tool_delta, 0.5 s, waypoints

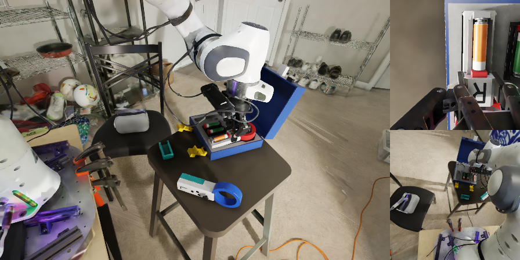R 140 441 509, -2 100 -1, -35 0 94, 35. Camera 441, 2 64 77, 100 -3 0

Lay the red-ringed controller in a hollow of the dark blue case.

R497500512500507501465
